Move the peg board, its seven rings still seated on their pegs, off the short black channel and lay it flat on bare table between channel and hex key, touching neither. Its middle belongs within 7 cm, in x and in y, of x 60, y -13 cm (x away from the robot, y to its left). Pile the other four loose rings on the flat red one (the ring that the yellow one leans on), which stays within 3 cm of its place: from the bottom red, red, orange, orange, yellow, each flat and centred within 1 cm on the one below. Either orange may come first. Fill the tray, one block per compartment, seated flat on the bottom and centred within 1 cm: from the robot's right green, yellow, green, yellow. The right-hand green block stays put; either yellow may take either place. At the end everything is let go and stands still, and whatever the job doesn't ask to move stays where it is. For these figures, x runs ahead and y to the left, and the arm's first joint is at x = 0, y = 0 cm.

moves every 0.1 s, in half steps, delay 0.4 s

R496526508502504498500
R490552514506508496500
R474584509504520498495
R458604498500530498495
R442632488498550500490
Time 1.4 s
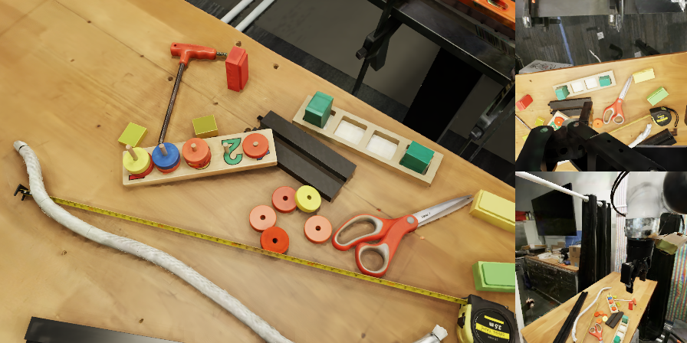C563 R585537336492600503568507427081e641466443

R435650482496564500493
R435664478494580498486
R437670476494588496491
R441672476494596496485
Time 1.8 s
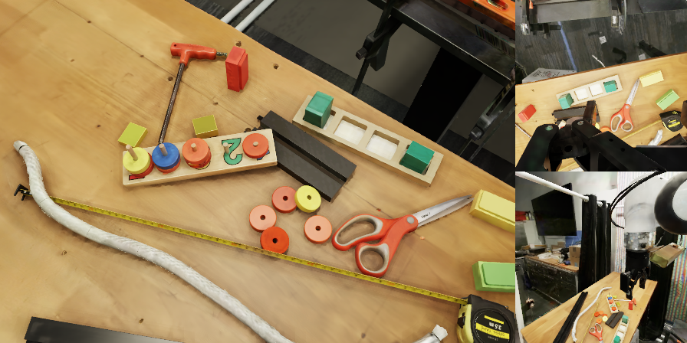C563 R582548337494600505562508422075e640464439

R443674474494598494492
R441666458490598494492
R438656440488596494500
R444662444490590494500
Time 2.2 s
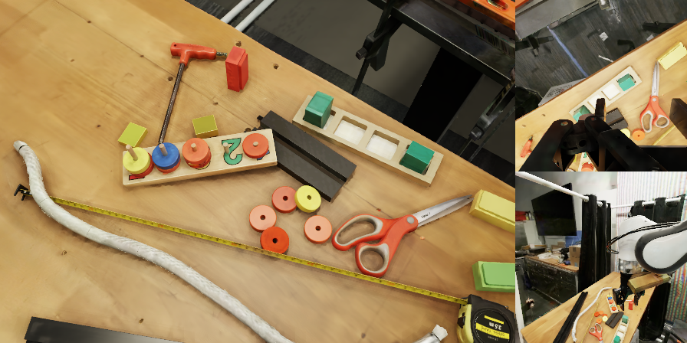C563 R573567335494600505534506406060e636460427

R452668448492582492500
R470658457494566490500
R481644463494554488500
R489610472496536490500
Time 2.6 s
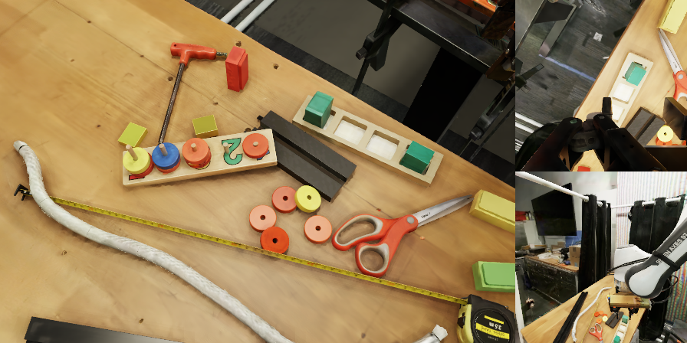C563 R563591332496600502486502401049e619455407

R493580476498524494500
R495546480498514498500
R497520482500508502500
R494504488
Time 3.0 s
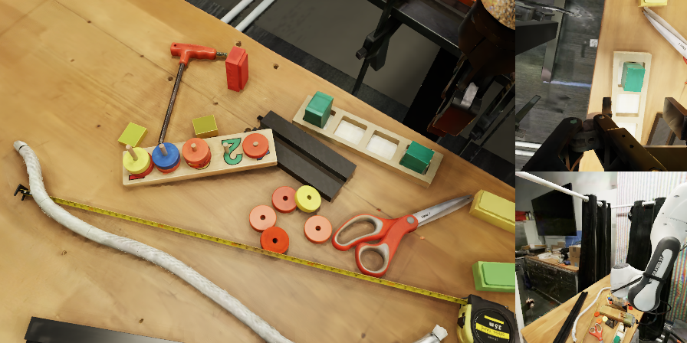C563 R557615327498600501451500413048e588461392

R494498492
R494496496
R494498498
R494506500
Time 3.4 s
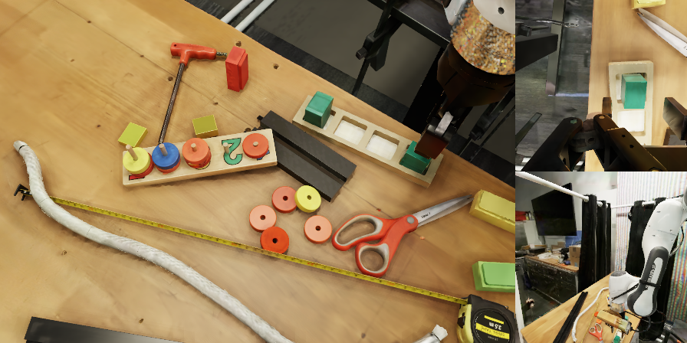C563 R557623325501600500444501417048e578466386

R496516500
R498516500
R502514498
R502510496
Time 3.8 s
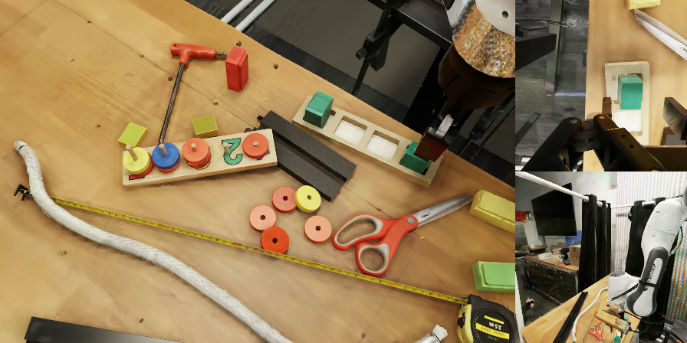C563 R556623325500600500444500417048e578466386

R502506496
R500504496
R500504496
R500504498
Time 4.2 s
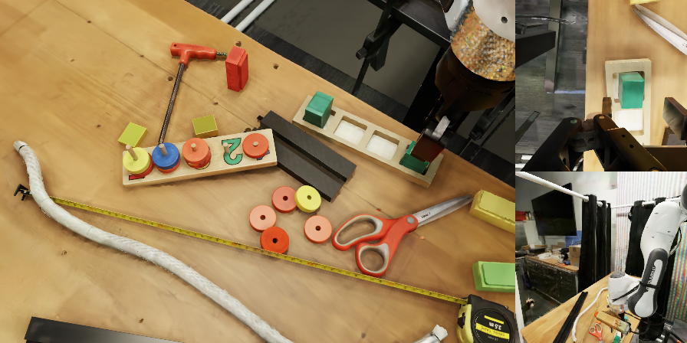C563 R556625325499600501444500417048e578467385

R502502498
hold
hold
hold
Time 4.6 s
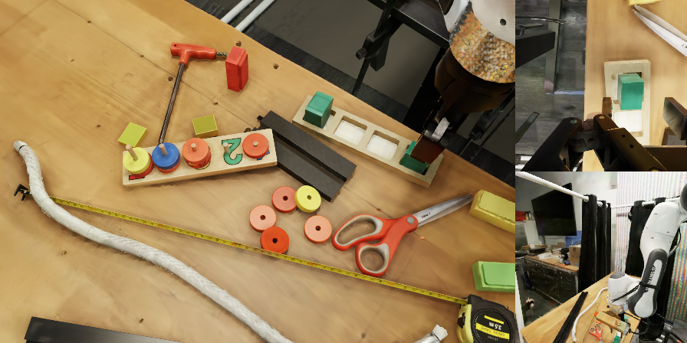C563 R556625325499600500443500418048e577467384

hold
R500512502
R498526502498502500500
R498538502
R500544502
R500540500
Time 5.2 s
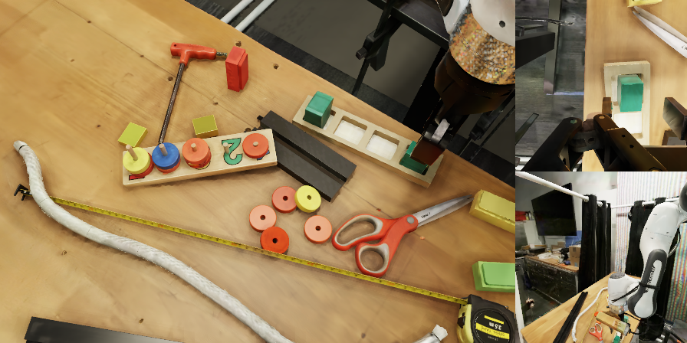C563 R556625325500600500444500417048e577468384

R500532498
R498518496
R498508496
R498502498
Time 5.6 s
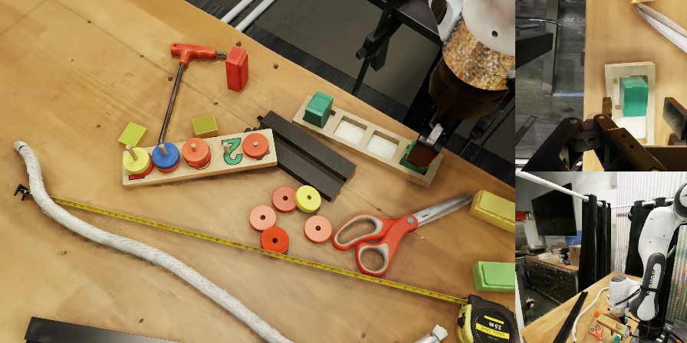C563 R556629325499600499443499418048e575469382

hold
hold
hold
R500500500500500500460
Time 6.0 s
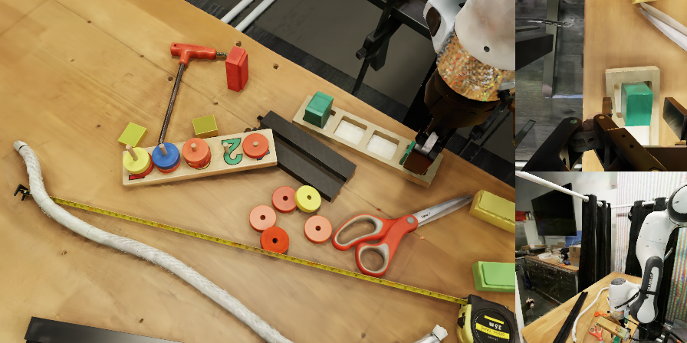C563 R556633325500600499443500418048e573472379

R500500500500500500460
R500500500500500500460
R500500500500500500463
R500500500500500500472
R500500500500500500477
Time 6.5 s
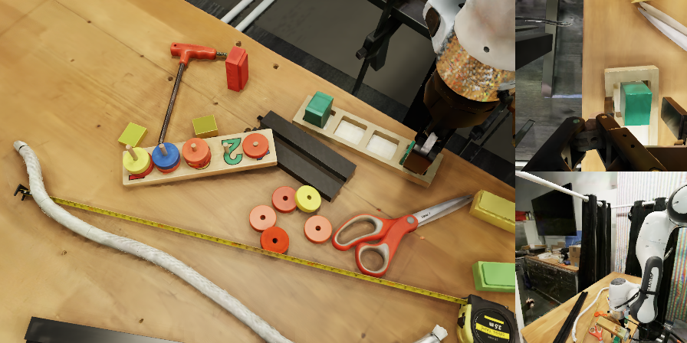C563 R556633325500600499443499418041e573472379

R500500500500500500477
R500500500500500500477
hold
hold
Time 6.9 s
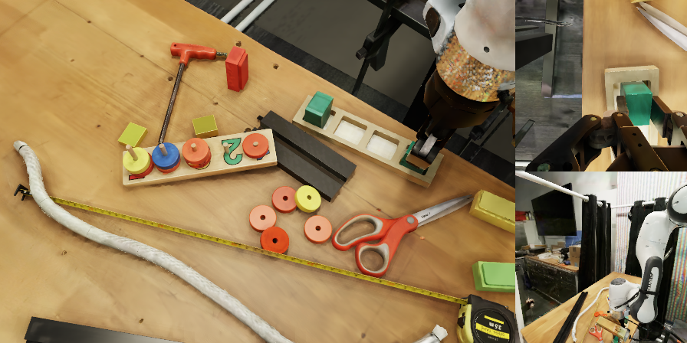C563 R556633325500600499443499418023e573472379

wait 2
R503488516506500500490
R507478534510500500490
R507464534510500500490
R507450532508500500490
R501442532506498500490
R493438536506494498490
R470446553506486498490
R448454566506482498490
R446478546500484498490
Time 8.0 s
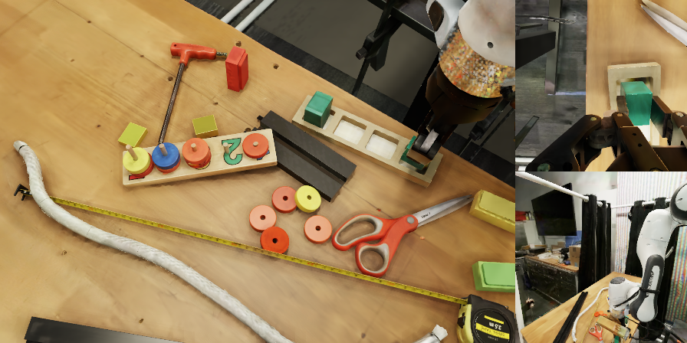C563 R556631326499600501442501418023e574470381

R455500518494488496490
R482508503496492496490
R496508494496494496490
R502506494498496496490
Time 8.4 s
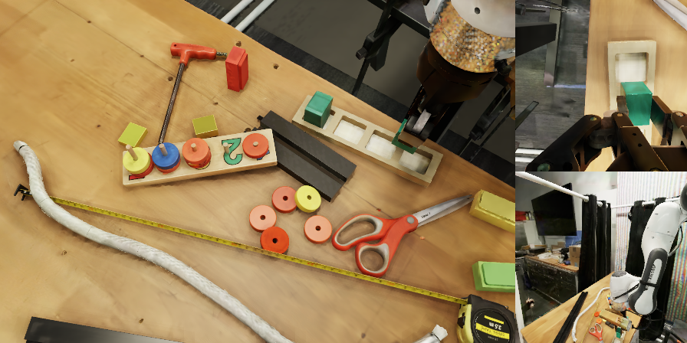C563 R550625330499600502446501416023e577467386

R502502496498496496490
hold
hold
R502510498
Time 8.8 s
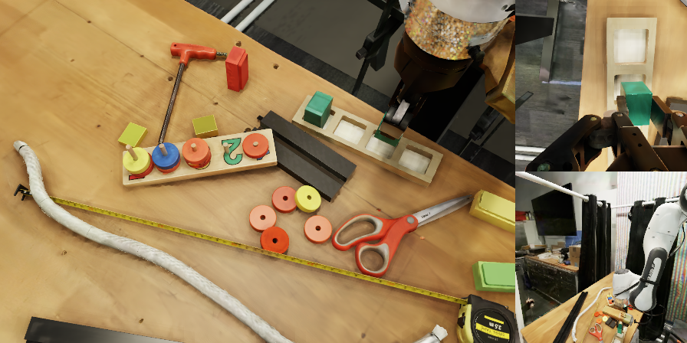C563 R546625331499600500448500414023e575467388

R502518500
R502518500
R500514500
R498508500
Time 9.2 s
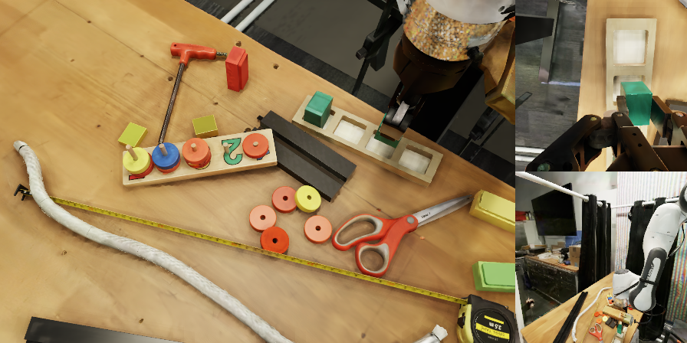C563 R546625331499600500449500414023e575467388

R496504500
R496502502
hold
hold
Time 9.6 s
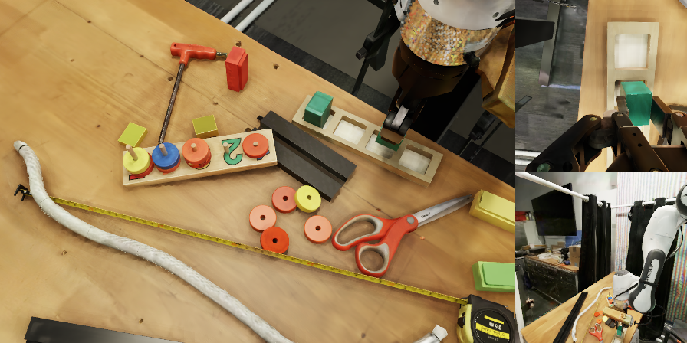C563 R546627331501600499449500414023e573468387

hold
hold
hold
hold
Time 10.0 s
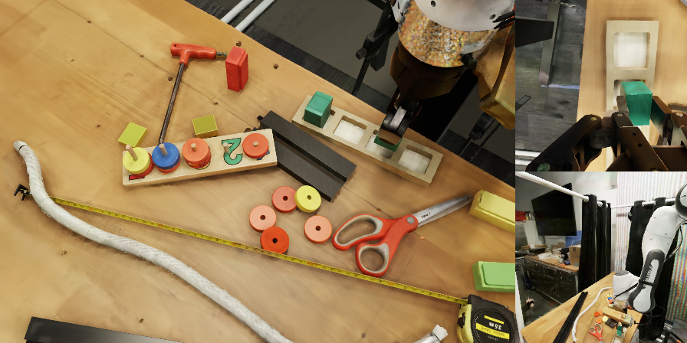C563 R546627331501600499449500414023e573469387

R498504502
R496508502
R496510502
R496512502
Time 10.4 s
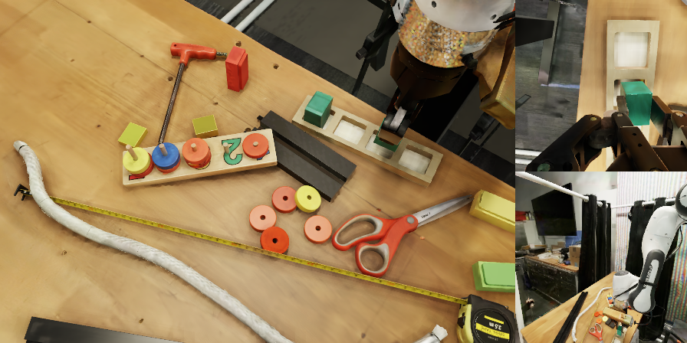C563 R546627331501600500450500414023e573469386

R498508500
R500506498
hold
hold
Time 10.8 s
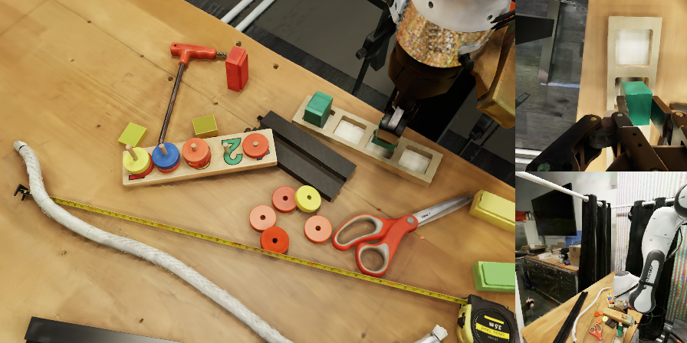C563 R545628331500600500450500413023e572469386

hold
hold
hold
hold
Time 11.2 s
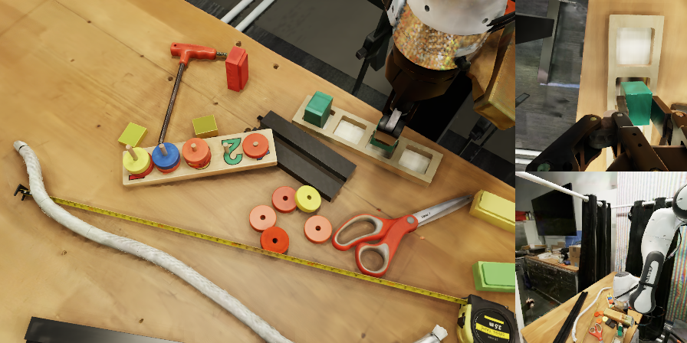C563 R545629332500600500450500413023e571470386

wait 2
R500504500
R500510500
R500516500
R500520500
R500518498
R500516498
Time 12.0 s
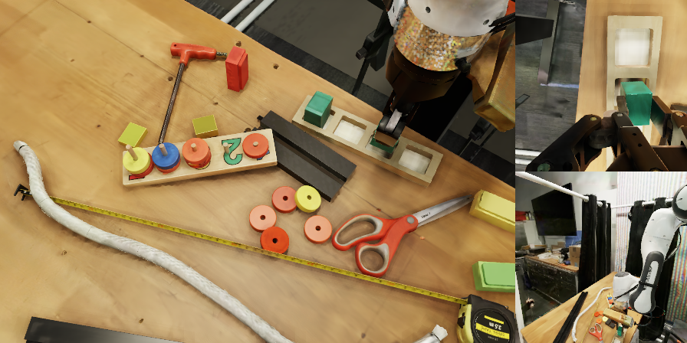C563 R545629331500600500450500414023e571470385

R500510498
R500506498
hold
hold
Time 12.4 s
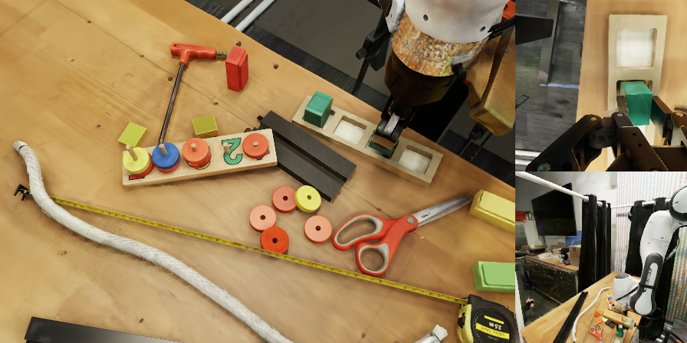C563 R545631332500600500450500414023e570471384

hold
hold
R498498502500502502522
R498496502502502502522
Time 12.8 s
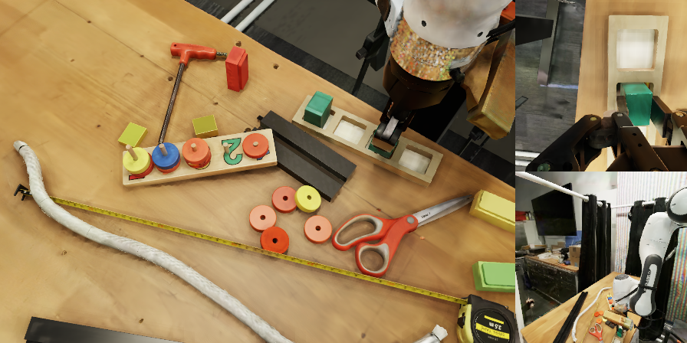C563 R545633331500600500450500414023e570472383

R498494502502500502522
R500492502502500500514
R505486518504500500506
R513480532508500498500
R513470534508500498500
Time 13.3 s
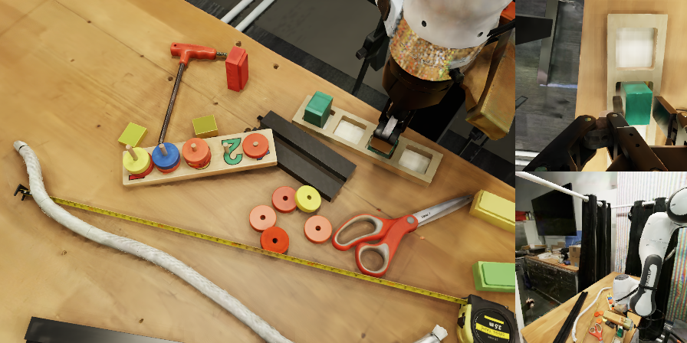C563 R545633331500600500449500414034e570472383

R513460532508500498500
R503450528506502500500
R493444526506504498500
R441434520502514500500
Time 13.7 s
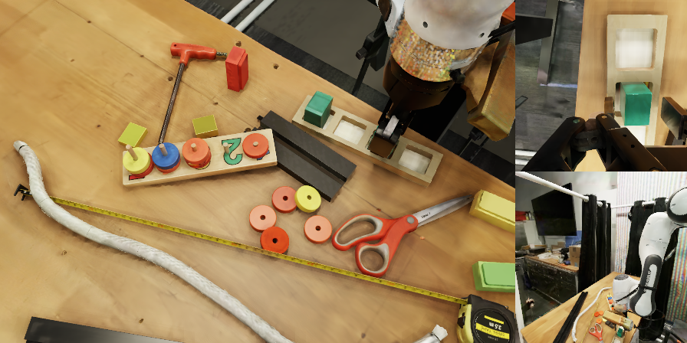C563 R545633332500600500449500414045e570472383

R393426512500524502500
R363448521502540498508
R353476531504552492508
R345498532502562490510
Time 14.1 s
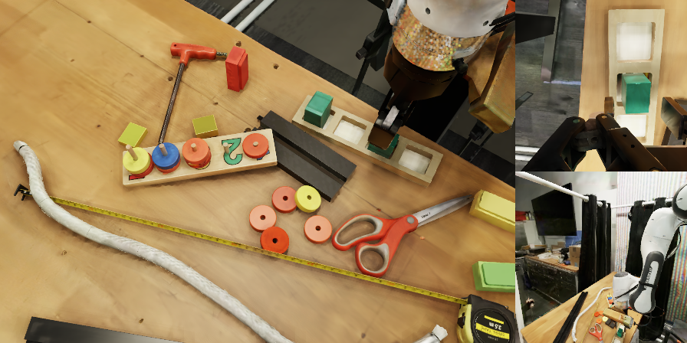C563 R544628332499600502447501415045e572469386

R337512528502568490505
R331524522500568490505
R329532514500568492500
R354542507500556492500
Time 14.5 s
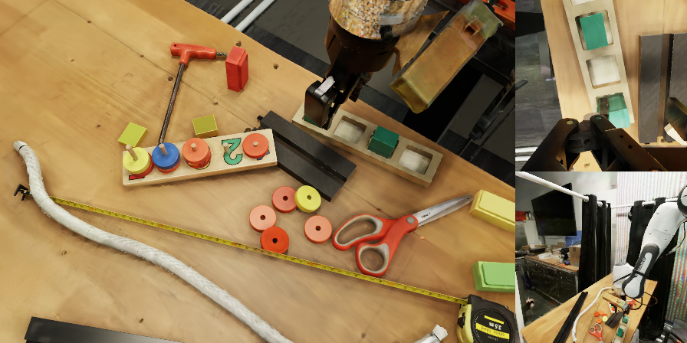C563 R526621335497600502433499426053e572468390

R376548502500544490500
R416550489496530494500
R443546480492520496500
R473532481494512496500
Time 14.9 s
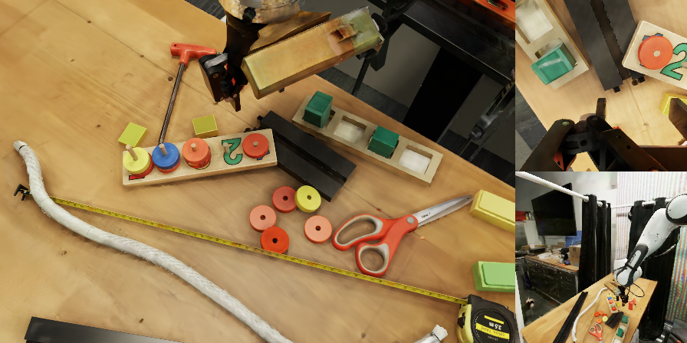C563 R497622341498600502410499456058e562475390

R489518484494508496500
R496508488494506496500
R502502490496504496500
R504500492496504496500
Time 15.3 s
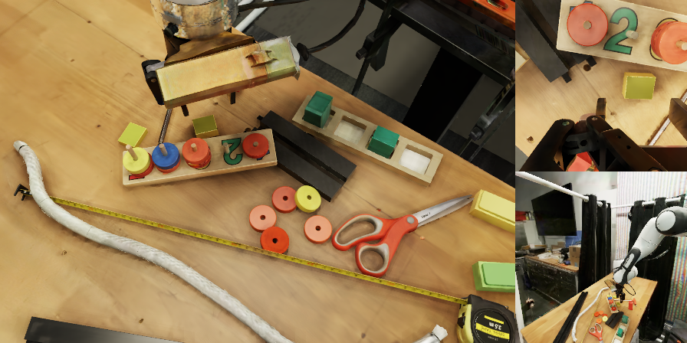C563 R483628341498600502405499469058e554483388

R506500494496504496500
R506510494
R506520496
R506518496
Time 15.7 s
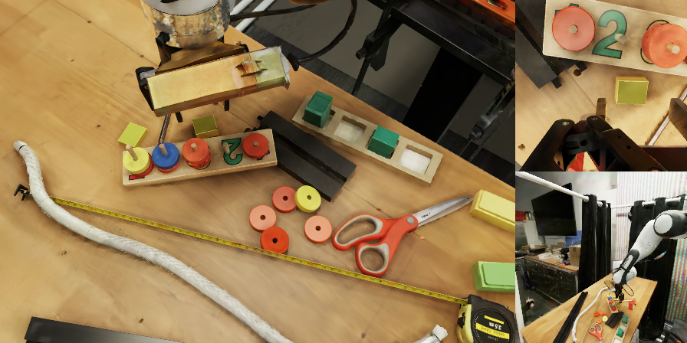C563 R481629340498600502404499471058e552485387

R502514496
R500508496
R498502496
R500500496
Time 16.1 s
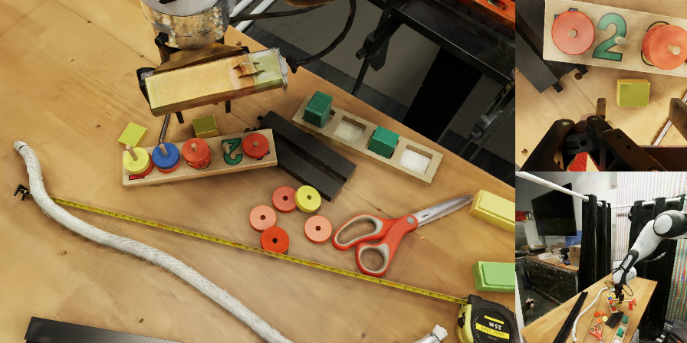C563 R482630340499600501404499473058e552485387

hold
hold
hold
hold
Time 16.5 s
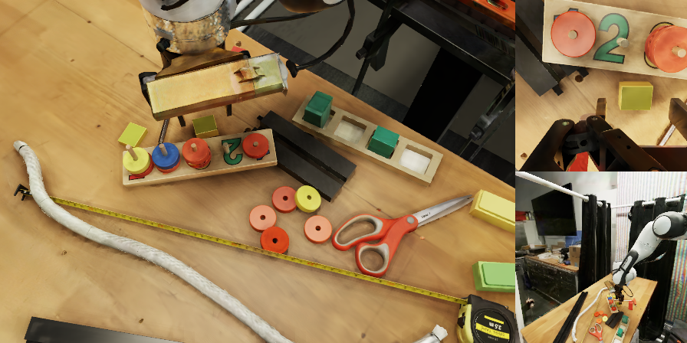C563 R482632339500600501404500473058e551487386

hold
hold
R498508502
R496516502
R494522502
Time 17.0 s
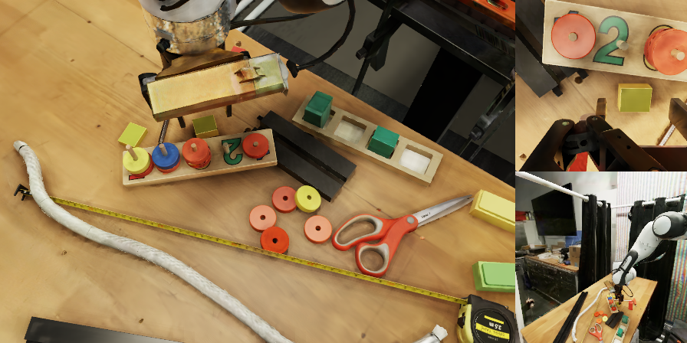C563 R482632339500600500404500472058e551487386

R494526502
R494524502
R494520504
R494512504
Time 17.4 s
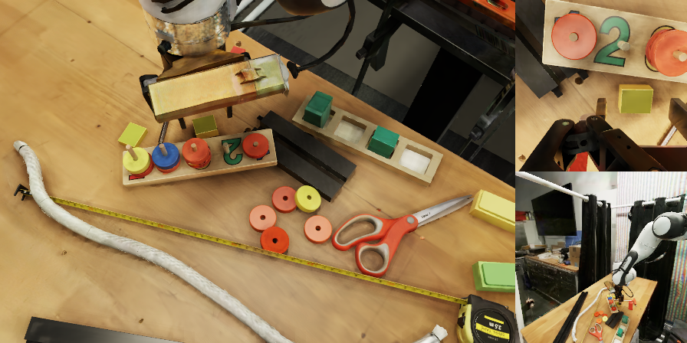C563 R482633339500600500404500472058e551487386

R492504504
R494500504
R494498504
R496500502
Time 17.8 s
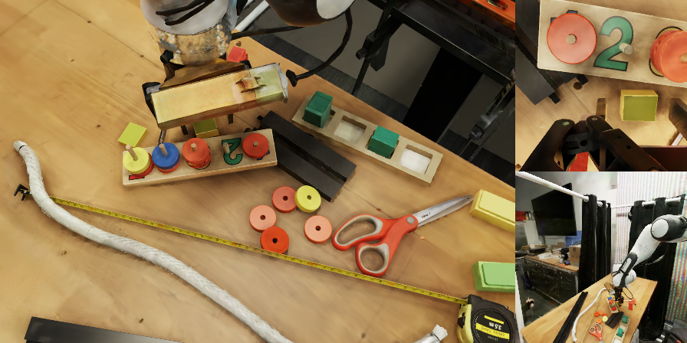C563 R482636339500600500404500472058e549489386

hold
R500500500500500500460
R500500500500500500460
R500500502500500500460
